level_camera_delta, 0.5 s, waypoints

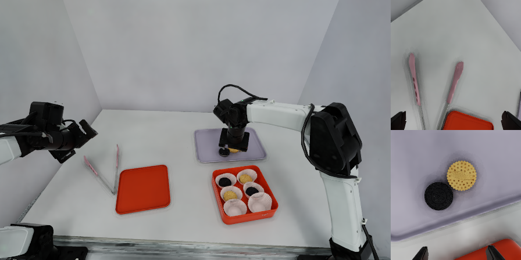R 155 562 554, 7 95 31, 97 1 -26, 59. L -385 473 491, 2 72 69, 74 -47 47, 96. Camera 655, 1 64 76, 100 -1 0

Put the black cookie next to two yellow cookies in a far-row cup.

R482541555493523500501 L500500500500500500500
